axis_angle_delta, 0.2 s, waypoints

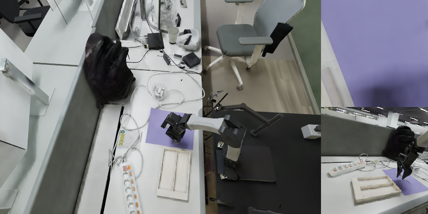R 318 -117 61, 27 10 -96, -43 -88 -22, 42. Camera 415 208 1155, 2 -45 -89, -100 -6 0

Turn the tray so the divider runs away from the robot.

position: 1.4 6.8 2.7; rotation: 0.18 0.24 -0.95 26.0; gripper: 4.2
